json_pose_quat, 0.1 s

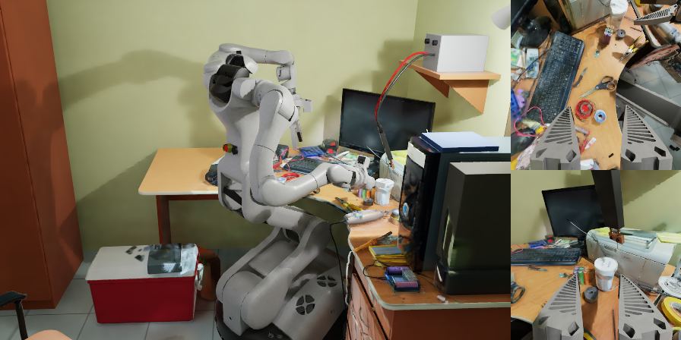R 240 -253 117, 88 27 -39, 29 -96 -1, 90. L 176 143 211, 10 -14 -98, -82 -58 0, 119. Base. Camera -1286 -1388 848, 58 74 -34, 79 -62 0
{"right": {"position": [0.240, -0.253, 0.117], "rotation": [0.085, -0.826, -0.122, -0.544], "gripper": 0.090}, "left": {"position": [0.176, 0.143, 0.211], "rotation": [0.040, 0.885, -0.458, 0.080], "gripper": 0.119}, "base": [0.000, 0.000, 0.000]}

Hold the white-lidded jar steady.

{"right": {"position": [0.251, -0.256, 0.106], "rotation": [0.085, -0.823, -0.120, -0.549], "gripper": 0.091}, "left": {"rotation": [0.040, 0.885, -0.457, 0.080]}}
